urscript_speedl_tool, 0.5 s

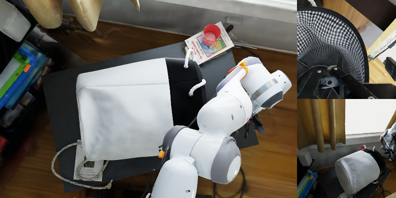R 232 1410 80, -70 43 -57, 12 -72 -68, 75. Camera 1683, 0 99 16, 100 0 0

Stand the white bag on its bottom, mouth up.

speedl(in_tool([-0.027, 0.001, 0.025, 0.00, 0.00, 0.00]), a=5)
rq_move(129)
